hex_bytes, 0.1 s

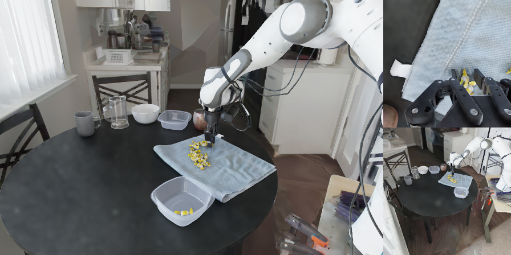R 101 526 1002, 1 100 1, -38 1 -93, 38. Camera 550, 1 41 91, 100 -2 0

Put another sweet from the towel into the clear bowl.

80080080080080080090E
